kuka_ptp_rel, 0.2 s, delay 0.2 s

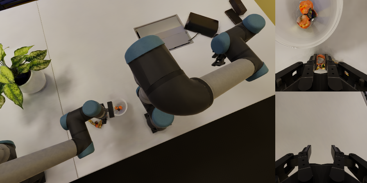R joints -356 -94 114 -110 -90 -140, 177 -843 221, 0 -1 -100, 83 -56 0, 46. L joints -175 -66 114 -138 -90 13, 163 -110 22, 0 0 -100, -98 18 0, 18. Camera -19 -266 941, 26 -11 -96, -39 -92 0

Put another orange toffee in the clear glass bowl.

R: GRIP(45.8)
L: PTP_REL {A1 0.05, A2 -3.38, A3 -2.66, A4 6.11, A5 0.00, A6 0.06}
L: GRIP(0.3)
